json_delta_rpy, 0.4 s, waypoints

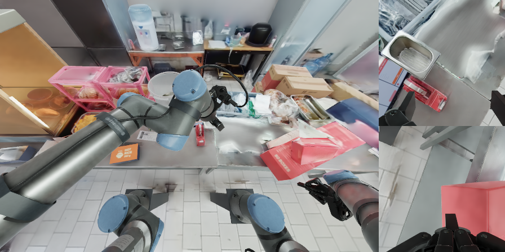R 98 -616 98, 41 26 -88, 83 30 47, 0. L 368 -114 335, 27 -39 -88, -82 -58 0, 88. Camera 76 1 768, 52 0 -86, 0 -100 0

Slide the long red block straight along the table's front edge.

{"right": {"position": {"x": 0.5, "y": 5.3, "z": -1.7}, "rotation": {"roll": -0.1, "pitch": -0.1, "yaw": 0.0}}, "left": {"position": {"x": 0.1, "y": 4.8, "z": 1.0}, "rotation": {"roll": 0.0, "pitch": 0.0, "yaw": 0.3}}}
